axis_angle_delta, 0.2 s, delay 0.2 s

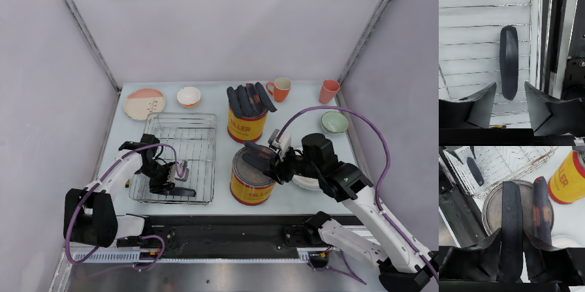R 169 -130 248, 45 72 -54, 84 -54 -2, 37. L 172 224 84, -10 -49 -87, -99 7 7, 53. Camera -176 11 953, 52 2 -86, 0 -100 -2

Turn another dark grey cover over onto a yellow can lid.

right position: 2.1 2.0 -1.2; rotation: 0.57 -0.82 0.06 1.3; gripper: 2.4
left position: -0.1 -0.1 -2.0; rotation: -0.44 -0.90 0.00 0.5; gripper: 5.2
